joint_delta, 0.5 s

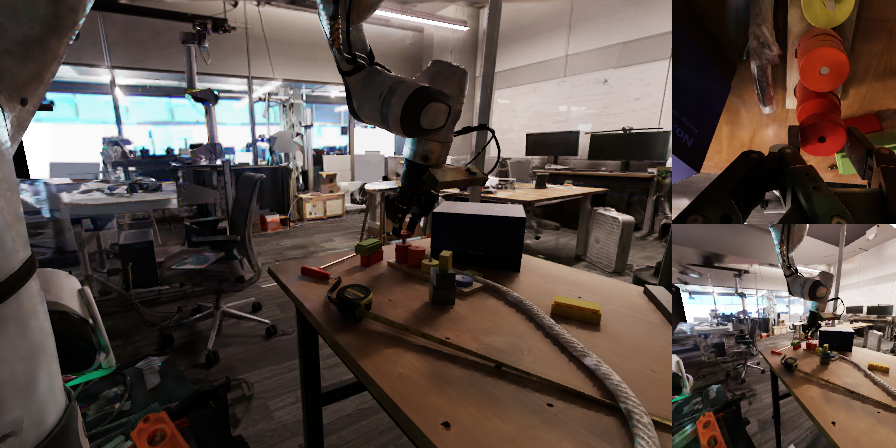R joints 0 30 11 -101 18 136 -84, 669 171 86, 6 30 -95, -99 16 -1, 35. Camera 65 -296 269, 64 74 -22, 76 -65 -2

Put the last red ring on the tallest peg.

R510502492506473485516465
